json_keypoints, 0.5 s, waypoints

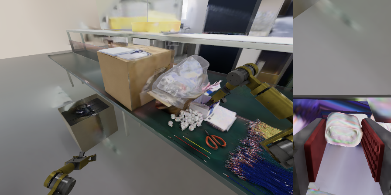R 733 -437 60, 53 2 -85, -52 80 -30, 30. L 569 423 -274, 75 1 -67, 2 -100 1, 83. Base. Camera 52 -2 533, 85 0 -53, 0 -100 -1
{"right": {"points": [670.0, -438.7, 162.4, 746.1, -456.5, 68.0, 720.1, -416.7, 52.7]}, "left": {"points": [479.2, 422.0, -193.9, 569.7, 371.4, -273.3, 567.5, 474.3, -274.6]}, "base": [0.0, 0.0, 0.000]}

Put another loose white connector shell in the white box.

{"right": {"points": [670.7, -437.3, 160.5, 749.0, -460.1, 67.5, 717.9, -412.3, 48.9]}, "left": {"points": [479.0, 422.0, -193.9, 569.6, 371.4, -273.2, 567.4, 474.4, -274.6]}}
